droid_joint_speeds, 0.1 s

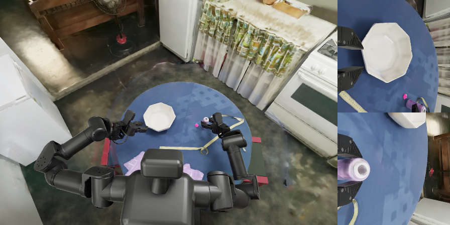R joints -5 -37 -1 -111 -22 52 30, 554 -271 66, 66 42 -62, 54 -84 0, 47. L joints -43 75 -38 -133 101 54 25, 431 152 182, 53 -41 -74, -61 -79 0, 36. Camera -131 -46 1214, 55 3 -84, 5 -100 -1

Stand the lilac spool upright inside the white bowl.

[0.00, 0.00, 0.00, 0.00, 0.00, 0.00, 0.00, 0.96, 0.01, 0.00, 0.01, -0.01, 0.00, -0.01, 0.00, 0.65]
